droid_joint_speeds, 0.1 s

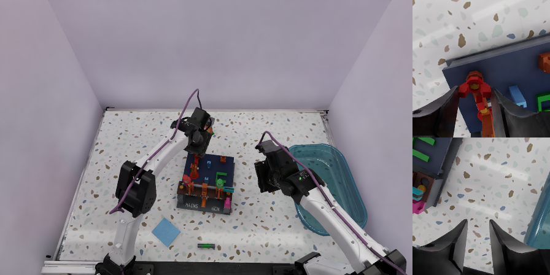R joints 26 72 64 -47 5 6, 277 -178 180, 54 18 -82, 32 -95 0, 29. L joints -29 129 116 -53 -3 -6, 444 64 99, 37 -15 -92, -38 -92 0, 41. Camera -94 14 996, 56 1 -83, 1 -100 -1

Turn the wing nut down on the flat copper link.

[0.00, 0.00, 0.00, 0.00, 0.00, 0.00, 0.66, 0.03, 0.19, 0.29, -0.21, 0.21, 0.48, 1.00]
